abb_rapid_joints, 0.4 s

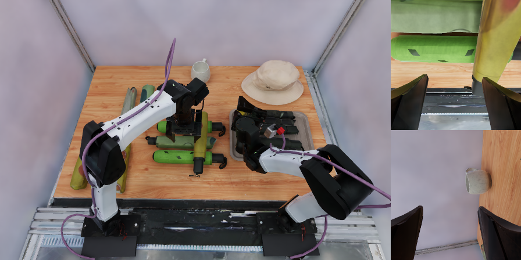R joints 35 87 30 43 48 104, 390 -167 175, 96 -25 -16, -14 9 -99, 70. L joints -43 113 104 -73 -7 -39, 278 45 140, 16 -1 -99, -5 -100 0, 70. Camera -110 -2 859, 51 1 -86, -1 -100 -2
T_ROB_R: MoveAbsJ [34.6,86.6,30.0,42.8,48.2,103.6], vmax, fine, tool0;
T_ROB_R: g_MoveTo 69.6;
T_ROB_L: MoveAbsJ [-42.6,113.4,103.8,-73.4,-6.6,-39.2], vmax, fine, tool0;
T_ROB_L: g_MoveTo 69.9;

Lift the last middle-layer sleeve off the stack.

T_ROB_R: MoveAbsJ [35.9,88.3,30.4,44.4,53.8,100.6], vmax, fine, tool0;
T_ROB_R: g_MoveTo 69.9;
T_ROB_L: MoveAbsJ [-47.9,125.7,122.2,-79.6,-7.4,-44.9], vmax, fine, tool0;
T_ROB_L: g_MoveTo 70.7;
